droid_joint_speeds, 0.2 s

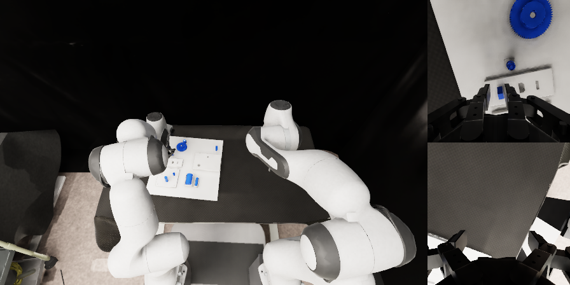R joints 7 -21 1 -143 1 117 33, 391 -190 278, -9 -2 -100, -94 -34 9, 85. L joints 12 25 -6 -124 7 149 -27, 560 309 55, 0 2 -100, -29 -96 -2, 22. Camera -154 41 1202, 57 0 -82, 0 -100 0

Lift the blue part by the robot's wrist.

[0.10, 0.47, 0.04, 0.37, 0.04, 0.00, -0.36, 0.00, 0.08, -0.02, -0.08, 0.01, 0.02, -0.04, 0.48, 0.75]
